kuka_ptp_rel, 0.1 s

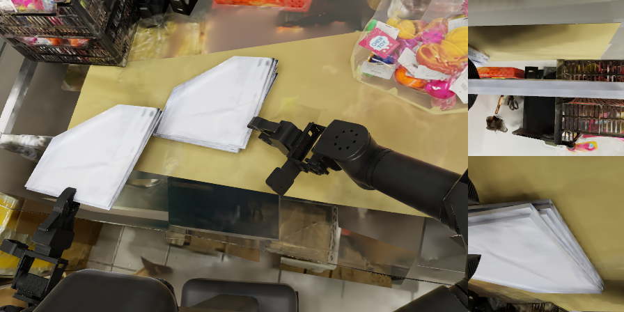R joints 65 -124 -38 -109 8 -5 -2, 503 -120 64, 47 68 -56, 26 50 82, 47. L joints 61 21 34 -133 125 18 -12, 313 361 89, 98 -18 -4, 4 0 100, 7. Camera 160 -196 852, 32 16 -93, 6 -99 -15

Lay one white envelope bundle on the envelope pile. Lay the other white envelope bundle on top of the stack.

R: PTP_REL {A1 -1.18, A2 2.46, A3 0.86, A4 -0.22, A5 0.50, A6 -0.98, A7 0.16}
R: GRIP(46.9)
L: PTP_REL {A1 -2.22, A2 -0.01, A3 -2.48, A4 -1.19, A5 -1.29, A6 -1.86, A7 2.27}
L: GRIP(0.0)
